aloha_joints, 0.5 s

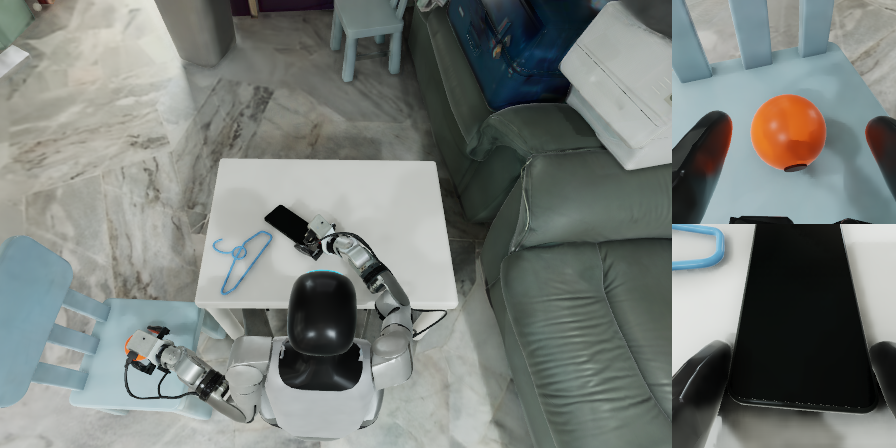R joints -66 -20 42 29 36 32 20, 387 67 445, 47 72 -51, 83 -55 -1, 78. L joints 8 4 65 -19 -31 40 15, 62 474 412, 28 84 -47, 95 -32 -1, 78. Camera -141 -17 1464, 49 0 -87, 5 -100 2
[0.133, 0.076, 1.133, -0.334, -0.534, 0.704, 0.261, 1.00, -1.153, -0.349, 0.733, 0.508, 0.623, 0.554, 0.344, 1.00]

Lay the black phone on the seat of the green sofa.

[0.135, 0.071, 1.140, -0.341, -0.542, 0.712, 0.269, 1.00, -1.153, -0.349, 0.733, 0.512, 0.623, 0.548, 0.348, 1.00]
